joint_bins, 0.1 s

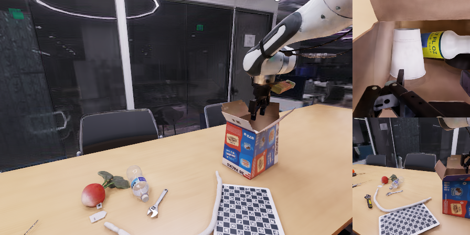R joints -13 23 -8 -98 1 128 -36, 646 -239 245, 9 -8 -99, -25 96 -10, 80. Camera 69 437 500, 88 -38 -30, -40 -92 -2

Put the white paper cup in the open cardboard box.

128 123 128 130 129 123 128 255
